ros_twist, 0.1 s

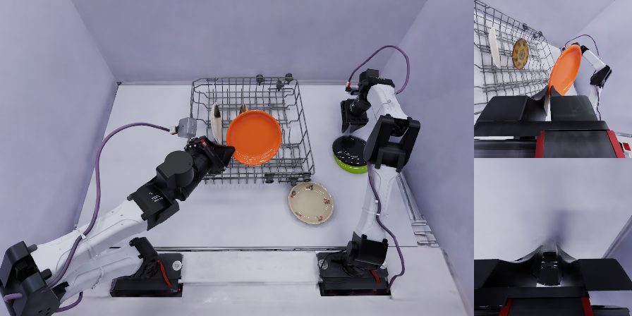R 507 -406 15, 22 0 -98, 0 -100 0, 30. L 261 61 259, 85 -51 -14, -30 -68 67, 5. Camera -117 47 858, 50 -1 -86, -1 -100 1

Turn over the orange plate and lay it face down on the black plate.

right_twist: {linear: {x: -0.025, y: 0.000, z: -0.007}, angular: {x: 0.04, y: -0.01, z: 0.02}}
right_gripper: {position: 0.030}
left_twist: {linear: {x: 0.000, y: 0.000, z: 0.000}, angular: {x: 0.00, y: 0.00, z: 0.00}}
left_gripper: {position: 0.000}
